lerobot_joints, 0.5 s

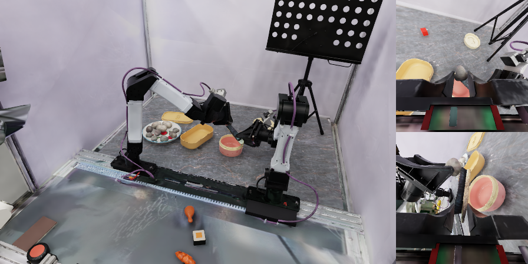R joints 4 91 20 47 -67 40, 245 -118 110, 29 95 -15, 40 -26 -88, 32. L joints -61 98 56 14 -43 -39, 305 -44 151, 91 -23 -34, -13 -94 31, 33. Camera -778 -256 817, 79 26 -56, 32 -95 0
{"right_j1.pos": 4.2, "right_j2.pos": 91.1, "right_j3.pos": 19.9, "right_j4.pos": 46.9, "right_j5.pos": -67.1, "right_j6.pos": 39.9, "right_grip.pos": 38, "left_j1.pos": -61.1, "left_j2.pos": 97.5, "left_j3.pos": 55.8, "left_j4.pos": 13.6, "left_j5.pos": -43.3, "left_j6.pos": -38.9, "left_grip.pos": 40}

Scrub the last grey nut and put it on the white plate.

{"right_j1.pos": 4.3, "right_j2.pos": 91.4, "right_j3.pos": 20.2, "right_j4.pos": 46.7, "right_j5.pos": -67.4, "right_j6.pos": 40.4, "right_grip.pos": 0, "left_j1.pos": -65.7, "left_j2.pos": 97.3, "left_j3.pos": 55.4, "left_j4.pos": 12.5, "left_j5.pos": -42.3, "left_j6.pos": -38.3, "left_grip.pos": 0}
